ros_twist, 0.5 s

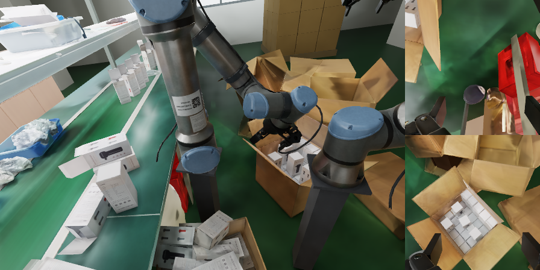R 376 -311 1176, 51 1 -86, 0 -100 -1, 88. L 125 13 786, 44 38 -81, -76 64 -11, 87. Camera -566 5 1314, 76 29 -59, 26 -96 -13

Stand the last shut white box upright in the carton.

right_twist: {linear: {x: 0.000, y: 0.000, z: 0.000}, angular: {x: 0.00, y: 0.00, z: 0.00}}
right_gripper: {position: 0.088}
left_twist: {linear: {x: -0.285, y: 0.043, z: 0.137}, angular: {x: -0.29, y: 0.10, z: -0.54}}
left_gripper: {position: 0.088}
